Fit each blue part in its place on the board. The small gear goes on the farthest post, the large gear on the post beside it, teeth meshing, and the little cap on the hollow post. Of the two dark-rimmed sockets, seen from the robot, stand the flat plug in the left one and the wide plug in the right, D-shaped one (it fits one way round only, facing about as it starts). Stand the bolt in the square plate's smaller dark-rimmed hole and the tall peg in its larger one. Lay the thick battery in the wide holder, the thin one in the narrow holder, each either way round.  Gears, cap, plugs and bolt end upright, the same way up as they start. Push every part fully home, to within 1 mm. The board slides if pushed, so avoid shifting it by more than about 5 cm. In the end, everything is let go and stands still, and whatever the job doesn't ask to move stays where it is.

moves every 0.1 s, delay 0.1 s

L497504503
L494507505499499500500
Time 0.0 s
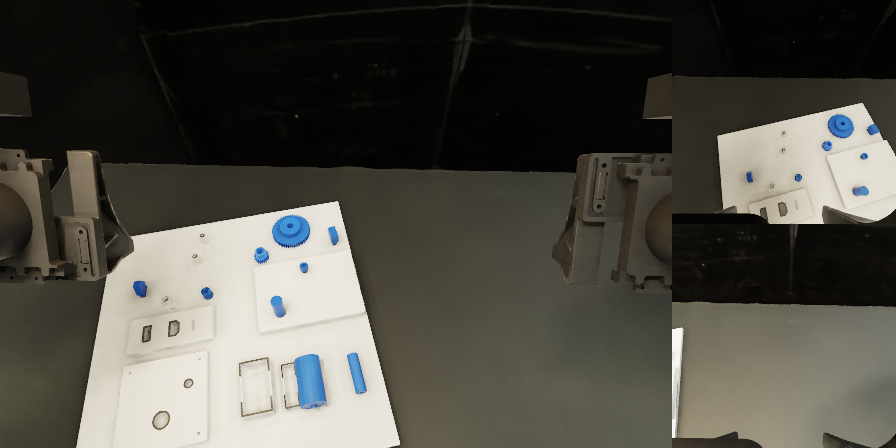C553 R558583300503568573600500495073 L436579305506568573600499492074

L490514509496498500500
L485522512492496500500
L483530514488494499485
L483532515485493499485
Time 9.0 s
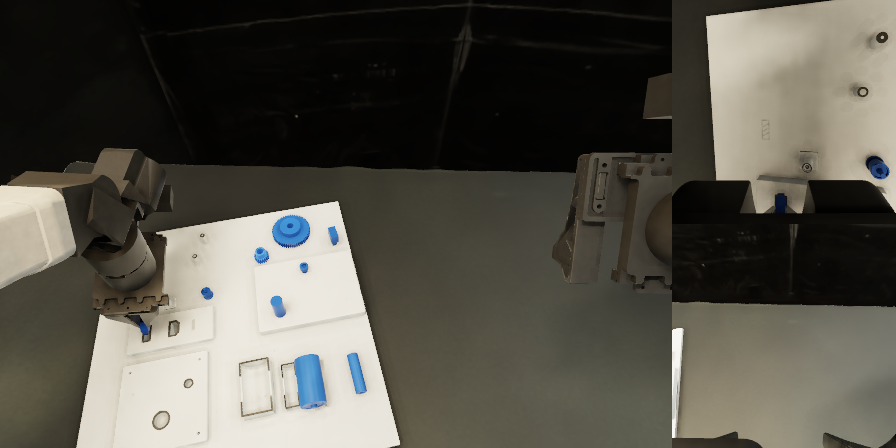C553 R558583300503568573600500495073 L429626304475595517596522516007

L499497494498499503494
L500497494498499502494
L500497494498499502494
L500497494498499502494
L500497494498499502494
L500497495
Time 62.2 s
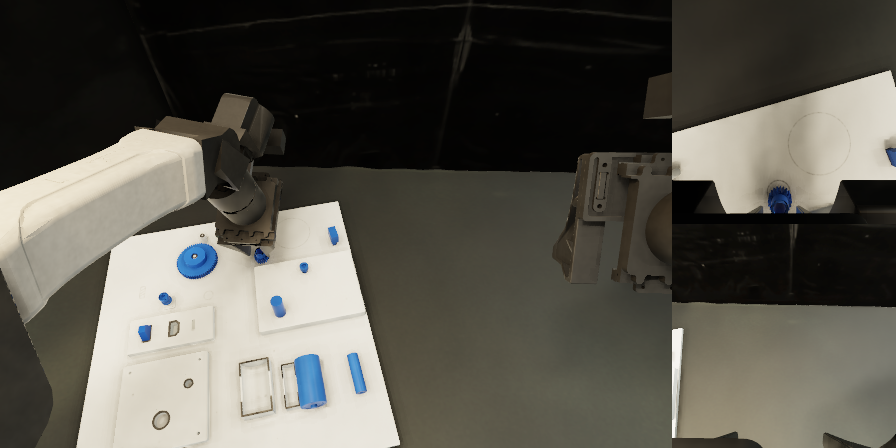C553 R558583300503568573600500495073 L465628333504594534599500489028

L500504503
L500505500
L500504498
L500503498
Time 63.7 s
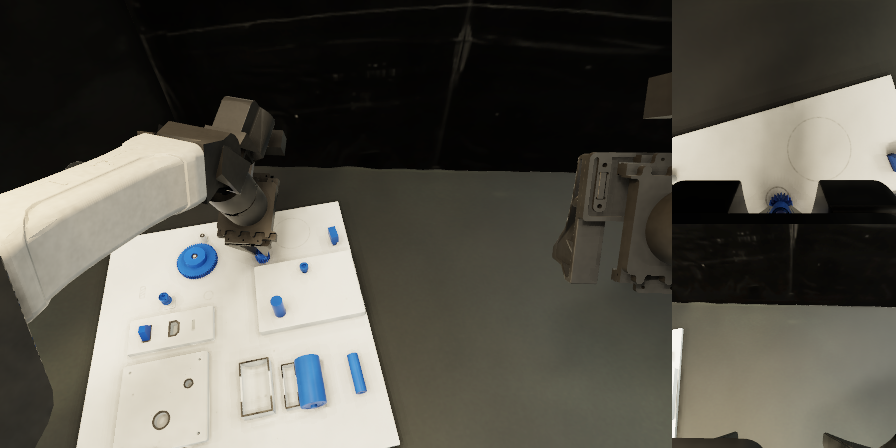C553 R558583300503568573600500495073 L465629334505593536599499489013

L498465502504498499490
L496455503505496499490
L490453505506490501490
L484452509507485502490
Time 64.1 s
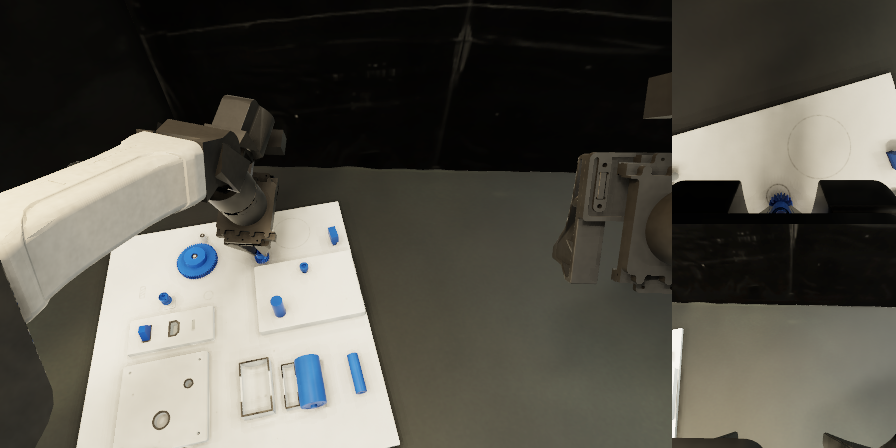C553 R558583300503568573600500495073 L465627334504593535599500489013

L476457510508478503490
L470463510507474504490
L466467509507471505490
L465468510507470506490
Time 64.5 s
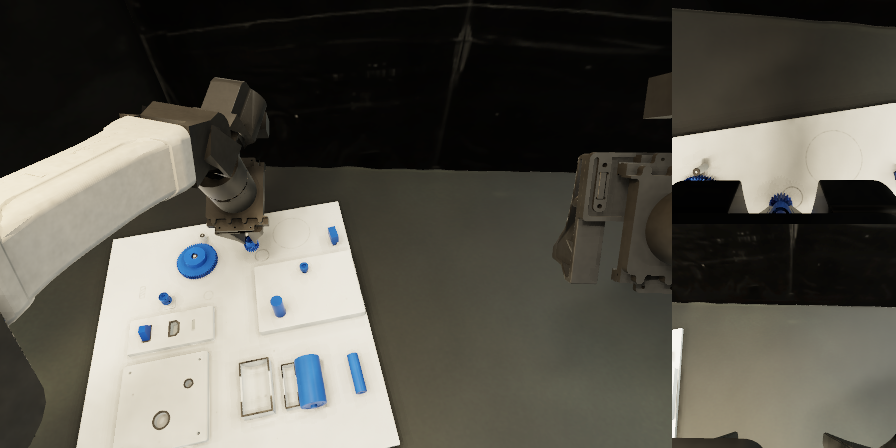C553 R558583300503568573600500495073 L460623336495592539600503505013

L466471511508469506490
L466476510507469506490
L467483508506470506490
L467489507504471506490
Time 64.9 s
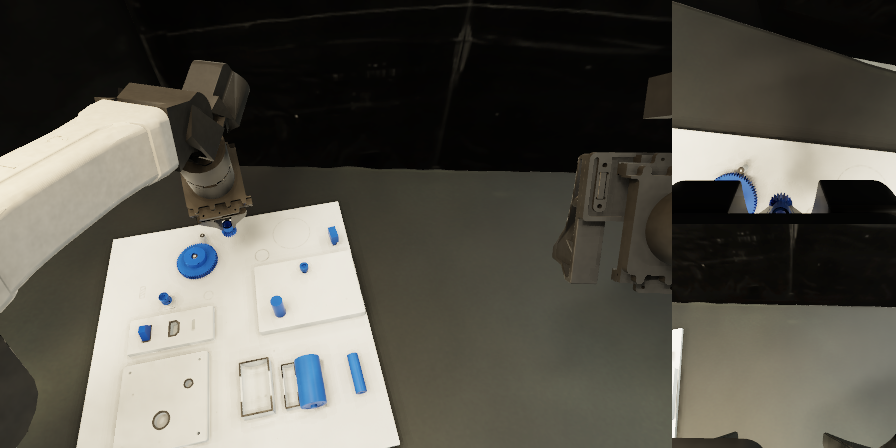C553 R558583300503568573600500495073 L452617340481589542595506531013

L470496505502473505490
L472500504501476505490
L477503501500481504490
L482503500500485504490
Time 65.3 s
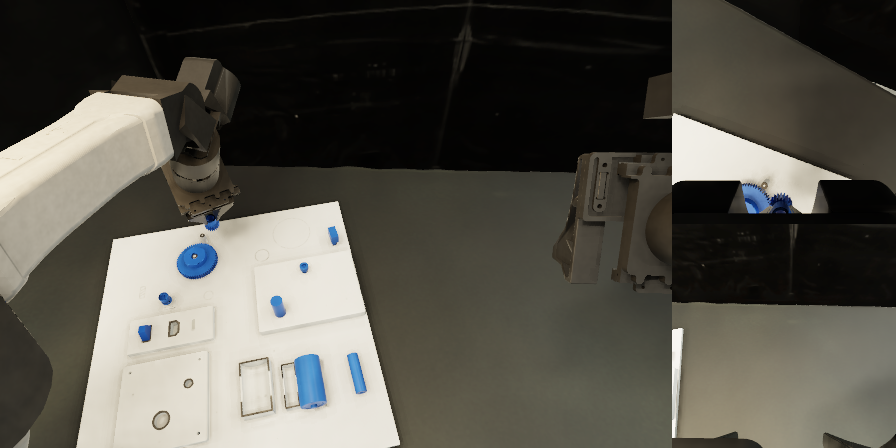C553 R558583300503568573600500495073 L445618342468587539585509551013

L486502499500489503490
L489501500500491503490
L490500501500492502490
L490501500499493502490
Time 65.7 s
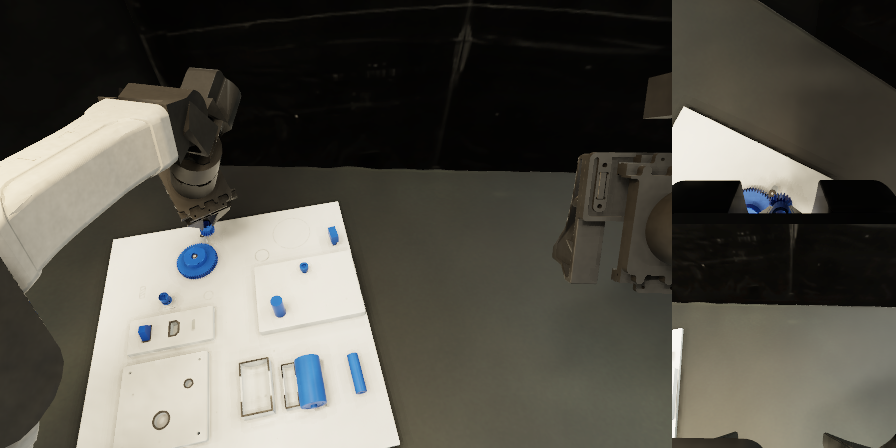C553 R558583300503568573600500495073 L443621342463586535581511558013

L491501500499495502490
L492499500499495502490
L492496501500496502490
L492495501500496502490
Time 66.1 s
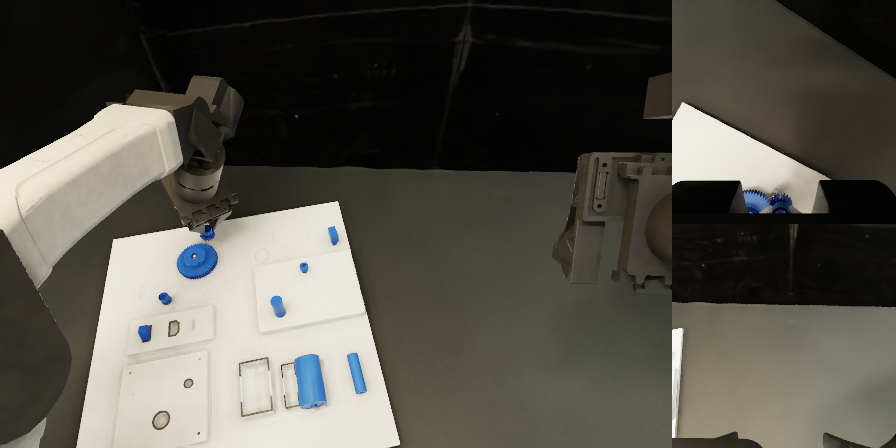C553 R558583300503568573600500495073 L443624342462586533580512559013

L493493501500496502490
L493493501500496502490
L493493501500496501490
L493493501501496501490
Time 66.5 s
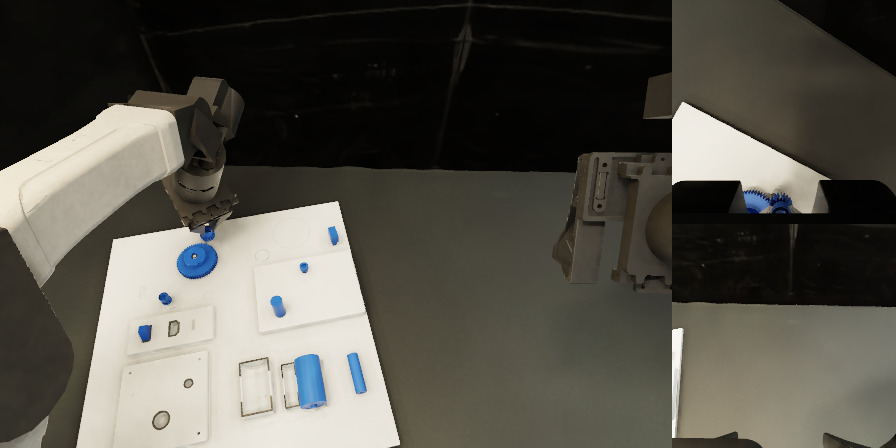C553 R558583300503568573600500495073 L443624342462586533580513559013

L493493501501497501490
L495495500
L498496500
L500497500
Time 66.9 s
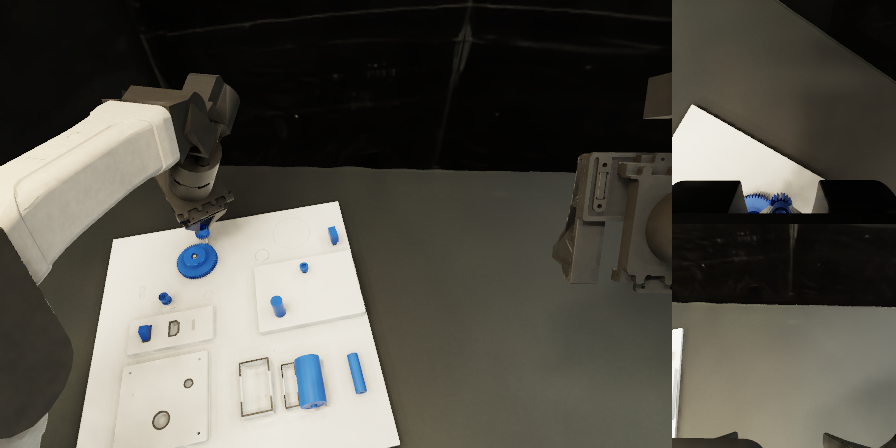C553 R558583300503568573600500495073 L441623342460586532578513562013

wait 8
L501501500
L501502500500500500490
L501504500
L501506500499499500490
L501507500
L501508499
